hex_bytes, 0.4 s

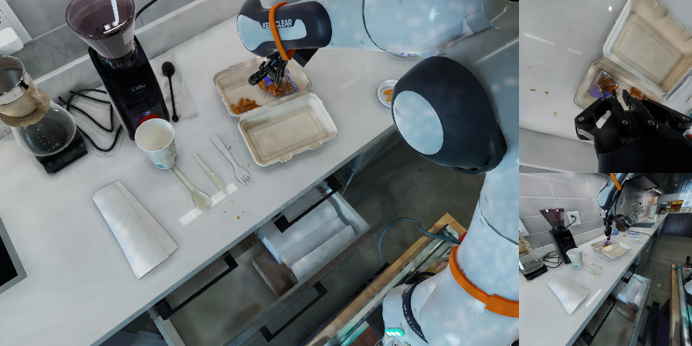R 50 744 653, 0 100 2, -57 2 -82, 19. Camera 836, 0 89 45, 100 0 0

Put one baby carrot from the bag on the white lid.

72A8F380E7FB807496C77
